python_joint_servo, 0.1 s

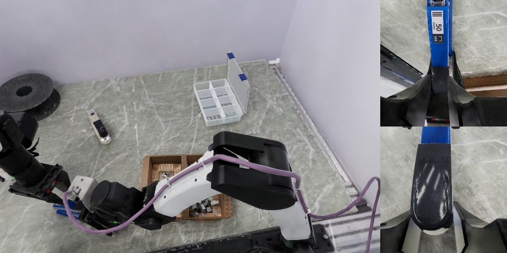R joints 75 117 63 18 8 5, 153 180 19, 34 74 -58, 91 -42 1, 38. L joints -2 79 56 -73 8 -65, 182 243 100, -9 -14 -99, 89 -45 -2, 24. Camera -137 -12 711, 62 -11 -77, -18 -98 0
right.servo_j([1.301, 2.046, 1.099, 0.314, 0.132, 0.091])
right.gripper.move(0.038)
left.servo_j([-0.038, 1.385, 0.985, -1.266, 0.131, -1.142])
left.gripper.move(0.024)

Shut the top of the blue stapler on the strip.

right.gripper.move(0.031)
left.servo_j([-0.150, 1.354, 0.840, -1.126, 0.158, -1.286])
left.gripper.move(0.017)
